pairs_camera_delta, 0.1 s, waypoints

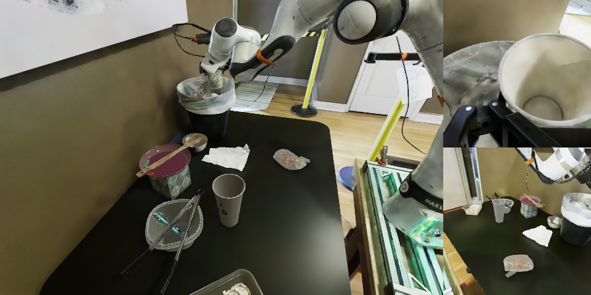R -38 -356 1017, -16 7 98, 97 -18 17, 80. Camera 645, -2 -80 -60

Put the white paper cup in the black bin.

position x=-12 y=+20 z=+19 rotation rx=+0.1 ry=-0.3 rz=+1.2
